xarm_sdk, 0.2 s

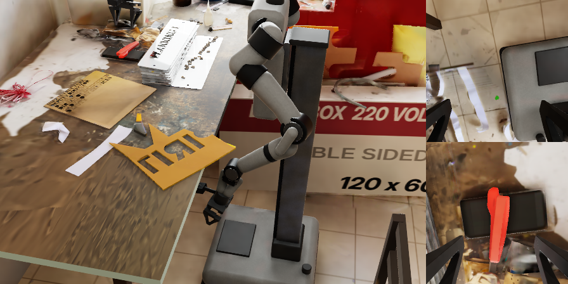R 647 -204 137, 6 35 -93, 99 -17 0, 71. L 172 261 -372, 29 -5 -95, -18 -98 -1, 90. Base. Camera -142 1644 1037, 18 -78 -60, -97 -22 0
right.set_servo_cartesian([647.3, -204.0, 137.1, 179.8, -21.0, 80.3])
right.set_gripper_position(669)
left.set_servo_cartesian([172.5, 260.9, -372.2, -179.6, -17.3, -10.3])
left.set_gripper_position(847)
base.move(0.0, 0.0, 0.0)

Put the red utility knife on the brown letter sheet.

right.set_servo_cartesian([647.3, -210.4, 95.2, 180.4, -20.9, 78.8])
right.set_gripper_position(681)
left.set_servo_cartesian([172.5, 260.8, -372.3, -179.5, -17.3, -10.3])
left.set_gripper_position(845)
